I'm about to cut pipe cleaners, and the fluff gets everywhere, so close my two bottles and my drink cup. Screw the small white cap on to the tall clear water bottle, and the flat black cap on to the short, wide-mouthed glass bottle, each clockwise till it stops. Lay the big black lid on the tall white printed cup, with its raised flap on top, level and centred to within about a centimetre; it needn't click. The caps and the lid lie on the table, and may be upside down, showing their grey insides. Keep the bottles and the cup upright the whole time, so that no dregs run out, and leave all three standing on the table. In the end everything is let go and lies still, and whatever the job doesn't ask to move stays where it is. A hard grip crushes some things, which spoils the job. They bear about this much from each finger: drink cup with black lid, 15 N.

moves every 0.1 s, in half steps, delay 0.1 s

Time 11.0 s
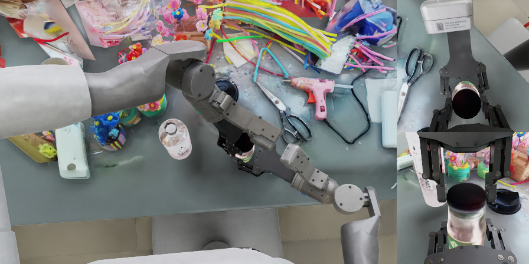C577 R510713295417522551552500586057e565661191 L511697292540587470440500420045e419601283

L502502504500546500500
L502502504500524500508
L502502506
L500502504
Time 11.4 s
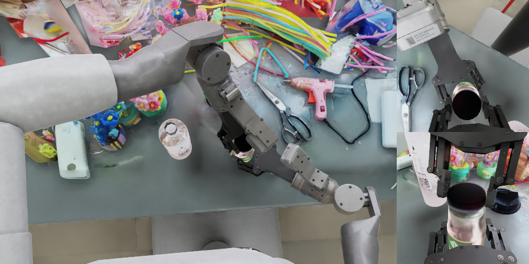C577 R510713295417522551552500585057e565661191 L511697292531586460421500438045e427602284

L500500504
L500500504
L500502504
L500502504
L500500504
L500500504
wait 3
R500500500500500500517 L499500503500500500521
R500500500500500500517 L499500503500500500521
R500498500500500500514 L498500496500500500514
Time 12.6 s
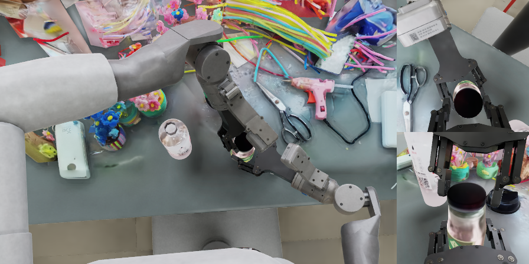C577 R510713295417522551552500585063e565661191 L511697293532586461422500437057e427602284

R499494503 L499500494
R499496503 L498500496
hold
hold
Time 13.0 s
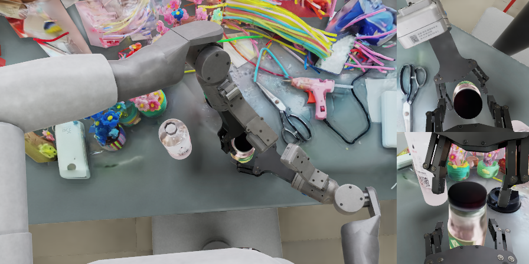C577 R510713295417523551552500585071e565661190 L511697293532586461422500438065e427602284

R524490485 L497478503
R550484470 L494456507
R567488463 L494444511
R566488461 L494444511
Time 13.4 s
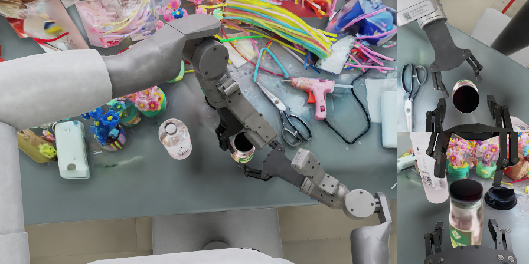C577 R516711291417522551552500585071e568659188 L510692293531586461422500438065e426600284

R540492476 L498466505
R514500492 L501486502
hold
hold
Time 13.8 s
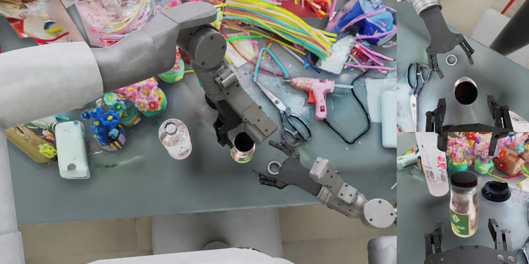C577 R522710287417522551552500585071e571656184 L509687294531586461422500438065e424596284

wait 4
L499488518499482503460
L497476534498464505460
L493486553501446506471
L490504559499436509490
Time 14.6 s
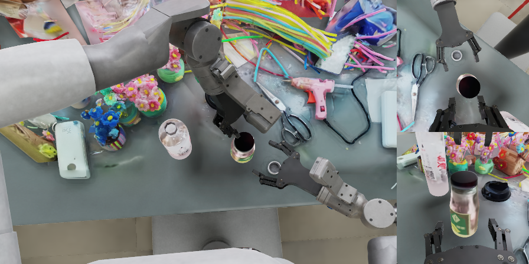C577 R522710287417522551552500585071e571656184 L509684299536587466435497424031e422595283

L489534559498434510500
L490554559499434507500
L488576558497434508500e485574496
L488586558497434508500e494590492
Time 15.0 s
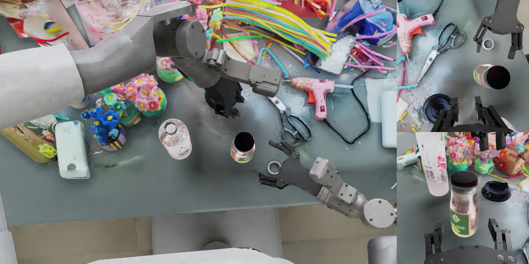C577 R522710287417522551552500585071e571656184 L507691312542590486479494402025e418600282

L491594554497432508500
L491594554497432508500
L495572539496450506500
L500548524497466503500
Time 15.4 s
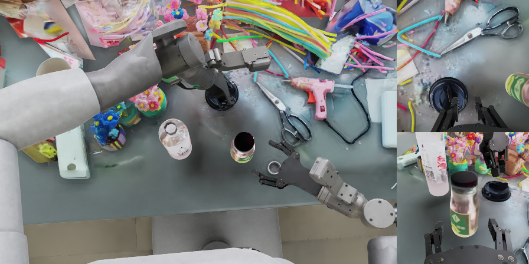C577 R522710287417522551552500585071e571656184 L504709325539592504526494404025e418616280

L504522514498482501500
L504508500
L504502498
hold
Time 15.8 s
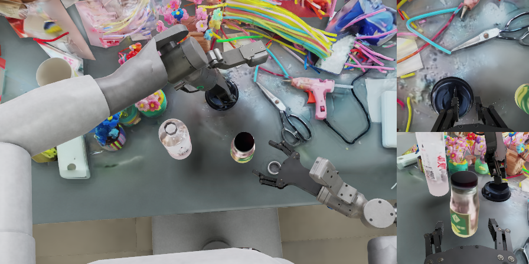C577 R522710287417522551552500585071e571656184 L504713327537592508537493407025e421622279

hold
L497526512500506500500
L489550524500512500500
L484548522501506502500
L487532514
L498514505501500502495
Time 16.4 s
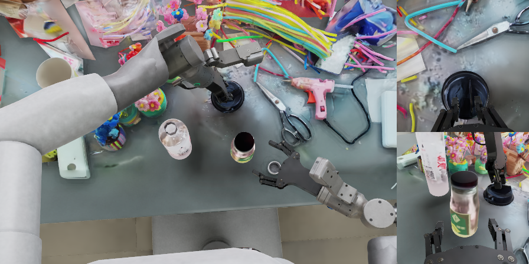C577 R522710287417522551552500585071e571656184 L502720331538592506533492406025e424623280

L499506503501500502495
L500502500500500500490
L498502501500500500490
L498502501500500500491
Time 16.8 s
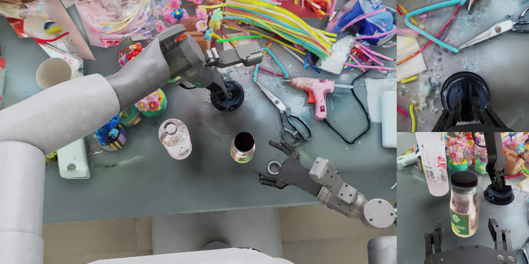C577 R522710287417522551552500585071e571656184 L502721331538592506533493406017e425623280

L498502501500500500493
L500502500500500500494
hold
hold
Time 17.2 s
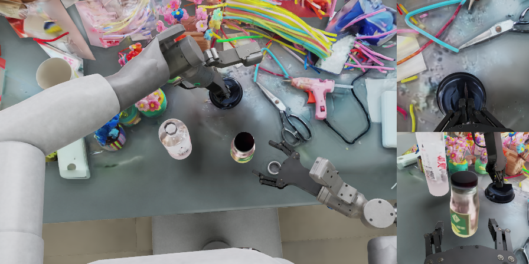C577 R522710287417522551552500585071e571656184 L502721331538592506533492406004e425624280

hold
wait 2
L500500500500502500496
hold
hold
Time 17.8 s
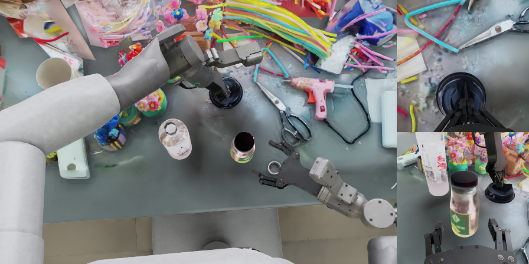C577 R522710287417522551552500585071e571656184 L502721331538592506533493406002e425623280

hold
hold
L500500500500500500505
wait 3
L500478500
L500458500
L492424497506494498500
L484404489510488493500
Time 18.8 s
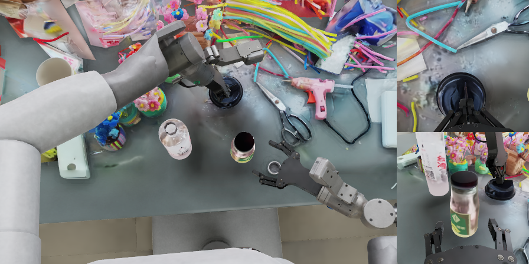C577 R522710287417522551552500585071e571656184 L502716331537593506533493406002e422621279

L472386480516482487500
L462380473519476483500
L446384471518470481500e384526424
L438390472517466479500e395530413
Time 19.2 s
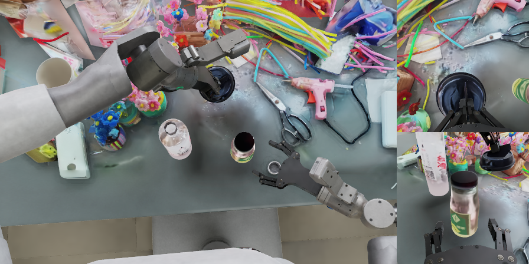C577 R522710287417522551552500585071e571656184 L495694327542588523547500412002e402619271

L416408477515458478500
L400422485512454477500
L385444486505452481500
L377460488499452483500
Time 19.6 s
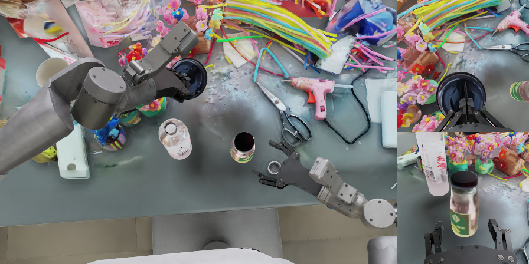C577 R522710287417522551552500585071e571656184 L477677324544578544572498431002e382622253

L372474490493452488500
L367482490488452492500
L369486489486452497500e466472426
L368490487485454500500e473474433
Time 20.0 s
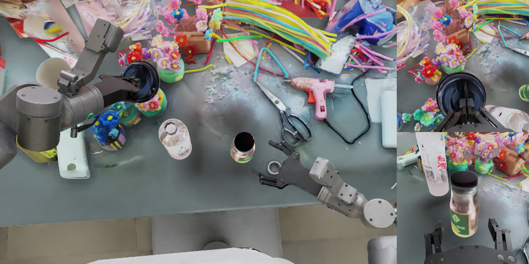C577 R522710287417522551552500585071e571656184 L451672321534579552591488460002e371616235

L371492484481456502500
L367496484478456505500
L366498486478456510500
L364498487479458511500
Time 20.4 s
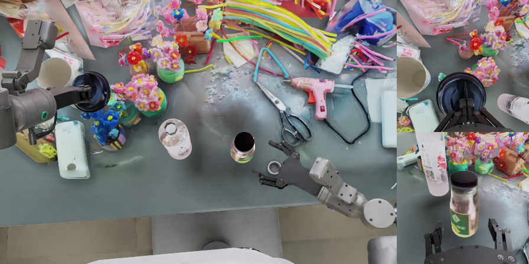C577 R522710287417522551552500585071e571656184 L426672317516587547599486492003e367610225

L395498489482468510500
L423498494489476509500
L464498498495490504500
L487498501
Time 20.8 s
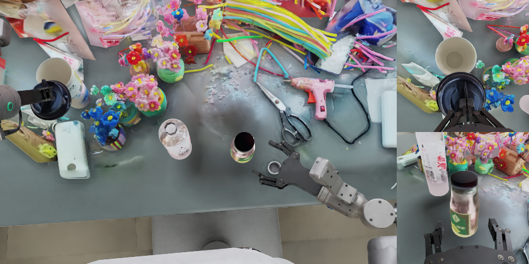C577 R522710287417522551552500585071e571656184 L407673314502592538599493514003e366608222

hold
L496498502
L496498502
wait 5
L496500537
L493502570
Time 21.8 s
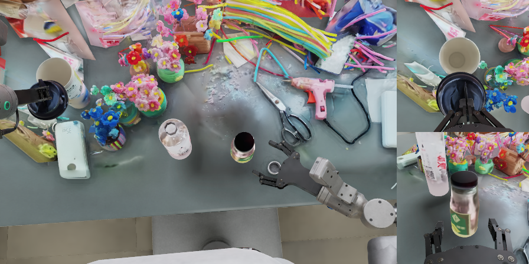C577 R522710287417522551552500585071e571656184 L406673316501593538599493514003e367608224

L497506589
L495508589
L498518555
L502528521
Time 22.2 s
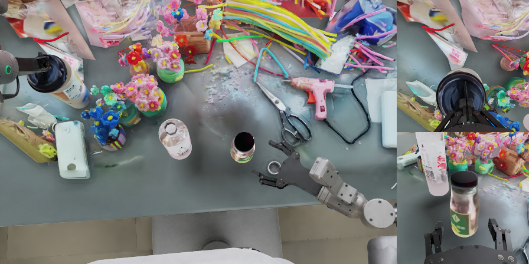C577 R522710287417522551552500585071e571656184 L404674331501592538599493514003e370614235

L503530501
L504526498
L504514498
L504508498
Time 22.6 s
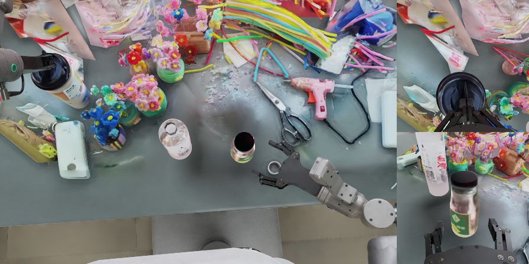C577 R522710287417522551552500585071e571656184 L404678333501592539599493514003e371616237

L504504500
L506504499
L506504499
L504504498
hold
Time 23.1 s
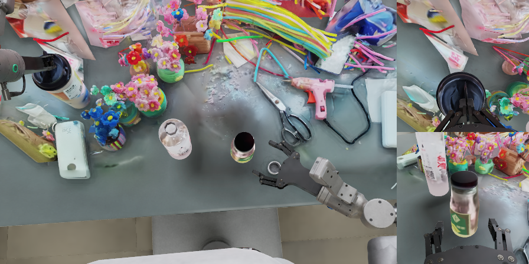C577 R522710287417522551552500585071e571656184 L404679333501592538599493515003e371616237

hold
L502500499500500500524
L502500499500500500524
L500500500500500500518
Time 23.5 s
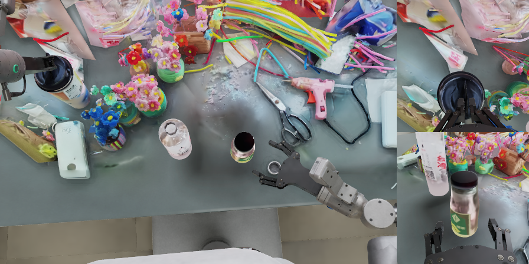C577 R522710287417522551552500585071e571656184 L404679333501592538599493515015e371616237

hold
hold
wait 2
L500478496
L501456493
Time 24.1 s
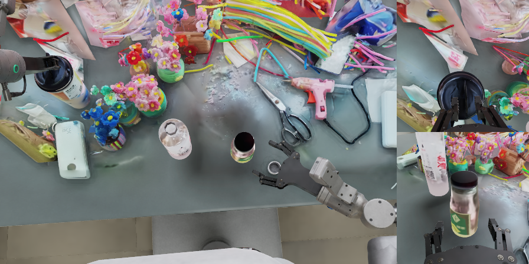C577 R522710287417522551552500585071e571656184 L404679332501593538599493515026e371616237

L498440494
L496438495
L495460498
L496482502
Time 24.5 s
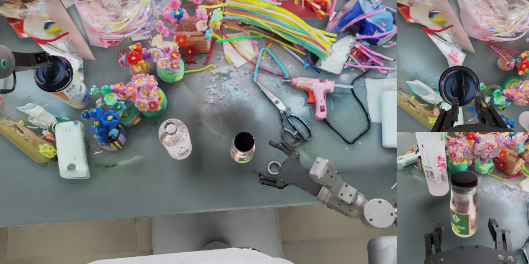C577 R522710287417522551552500585071e571656184 L405669331501593538599493515026e370613236

L498496501
hold
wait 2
R513510490488512488481
R527522482478524475481
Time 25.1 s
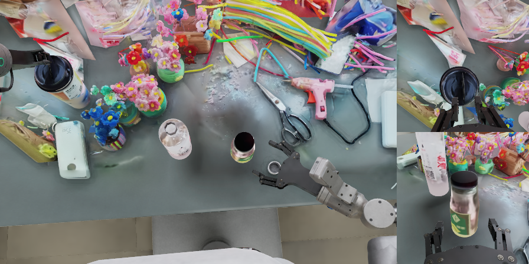C577 R523710287418525552554500584069e570655183 L404668331501592538599493515026e370613236

R538528466467534464487
R544534461462542458500
R533522466470534467500
R519512474480524478500
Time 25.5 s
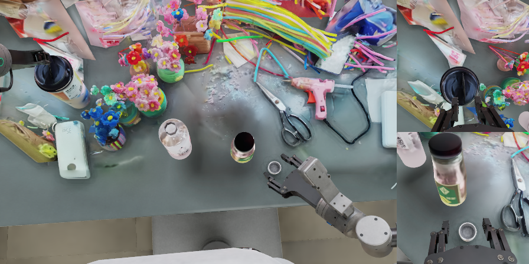C577 R531717282443556560573501568054e565647170 L404668331501592538599493515026e370613236

R508506488489512490500e506482484
R498498494e518490497
R498500496
hold
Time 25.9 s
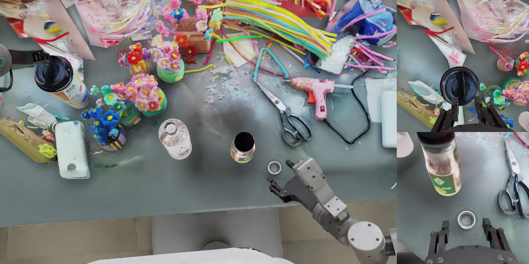C577 R533718280452564560578500562053e564644167 L404668331501592538599493515026e370613236

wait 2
R492526512
R485550526
R487544525
R492524517e516516521
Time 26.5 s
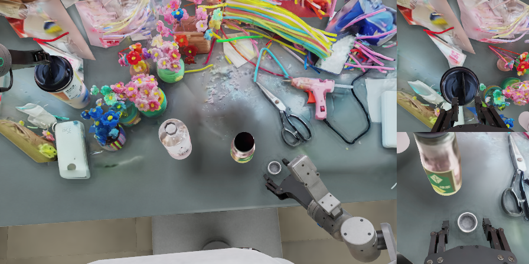C577 R531724282452565559578500562053e564647170 L404668331501592538599493515026e370613236

R497510508502500499460e517506510
R497504503502498499460
R499500503500498500460
R501500502500500500470
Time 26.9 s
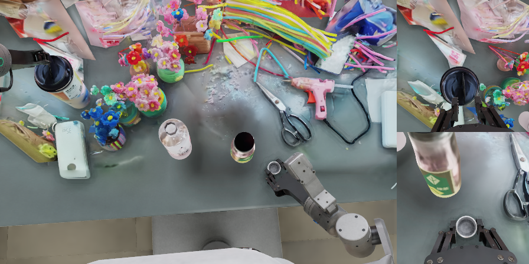C577 R531727284452564560578500562031e566648172 L404668331501592538599493515026e370613236

R500500500500500500470
R500500500500500500470
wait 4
R500480500 L517496495509508496527
R500458500 L533492490519516494527
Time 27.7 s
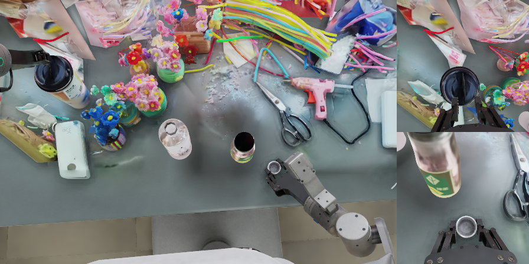C577 R531726284452564560578500563031e566648172 L405667331502592540599492513030e370612235

R490420502501500522490 L547492484525522492517
R480394500499500542490 L557492480526526489500
R480384500495498554490 L561492476528530490500
R478382499491496565490 L561492476530530489500
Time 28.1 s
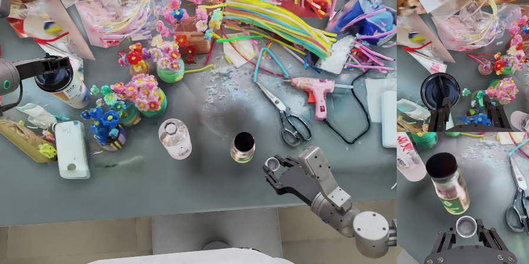C577 R527709284439553559576519563031e567646170 L415664329516582555599485494052e367609224

R475390508485494565490e522516525 L571492472532532488500
R471398519480492565490e522528541 L574492470534534488500
R461406532476488565490 L581494465536538487500
R455412543472488562490 L581494465538540486500
